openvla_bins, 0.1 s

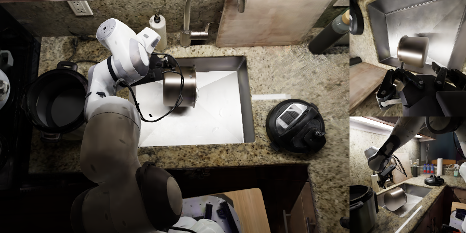R -42 -173 961, 42 19 89, -90 15 40, 88. Camera 989, 0 -23 -97

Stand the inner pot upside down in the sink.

130 130 136 128 128 128 255
